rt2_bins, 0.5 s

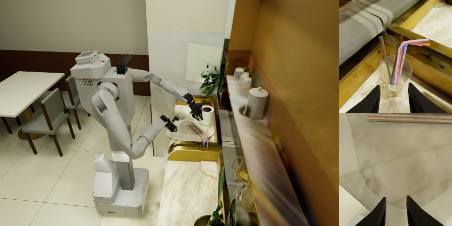R 493 97 70, 49 38 -79, 62 -79 1, 25. L 708 49 242, 50 -71 -50, -82 -58 0, 34. Base. Camera 606 -1499 1355, -9 82 -56, 99 10 0

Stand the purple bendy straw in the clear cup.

0 128 123 138 125 128 128 185 129 127 133 128 126 128 156 128 128 128
